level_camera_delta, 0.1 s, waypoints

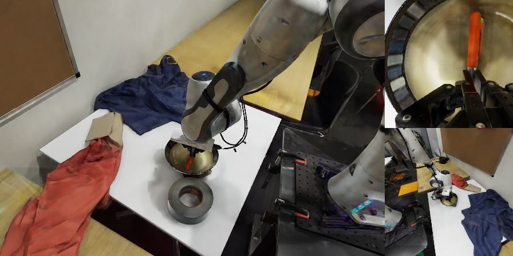R 65 686 579, 1 100 1, -95 1 30, 10. Camera 731, 6 69 72, 100 -9 0

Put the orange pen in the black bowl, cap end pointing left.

R494501498499500501490
